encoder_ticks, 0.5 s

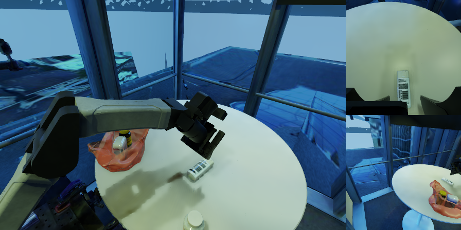R joints -17 132 118 -34 -6 -7, 557 -158 120, 67 -9 -74, -14 -99 0, 67. Camera 151 -358 553, 65 54 -54, 65 -76 4
1853,3550,3386,1666,1977,1970,67

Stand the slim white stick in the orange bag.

1859,3591,3397,1665,1961,1945,67
